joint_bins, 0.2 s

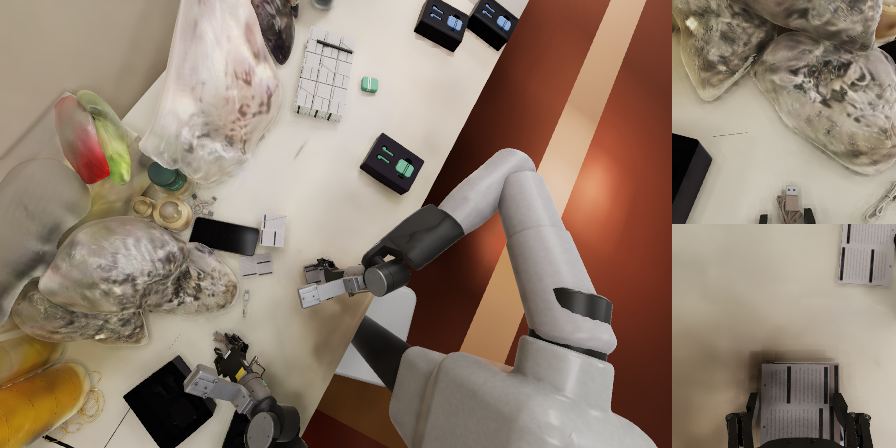R joints 11 65 -53 -129 81 47 -40, 282 -162 29, 33 19 -93, 53 -84 1, 70. L joints -15 25 45 -99 -56 45 37, 468 75 14, 61 -20 -77, -31 -95 0, 35. Camera 409 -186 782, -15 -18 -97, -93 -31 20

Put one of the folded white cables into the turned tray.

128 128 128 128 128 128 128 253 128 128 128 128 127 128 128 130
